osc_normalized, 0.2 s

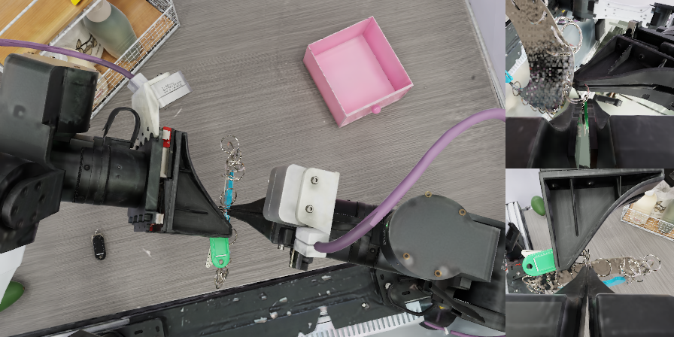R 173 16 346, 41 89 -20, 91 -42 0, 2. L 166 40 354, -24 -83 -50, -11 -49 86, 4. Camera 141 5 764, 18 -4 -98, -22 -98 0

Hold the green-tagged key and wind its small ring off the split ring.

[0.001, 0.001, -0.002, 0.000, 0.000, 0.000, 1.00, 0.000, 0.000, 0.000, 0.000, 0.000, 0.000, 1.00]
